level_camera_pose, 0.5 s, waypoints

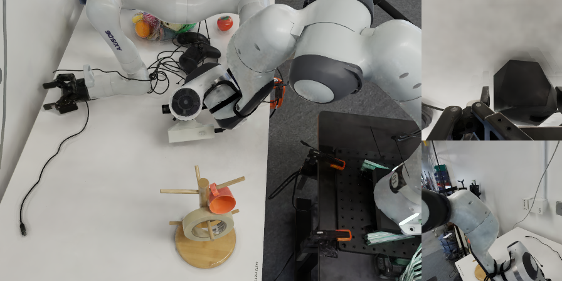R -82 1040 773, -7 82 57, -99 1 -13, 75. Camera 1066, 0 85 53, 100 0 0
R479760443493582557401501487075

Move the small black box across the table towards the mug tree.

R479761443493583555401500486028
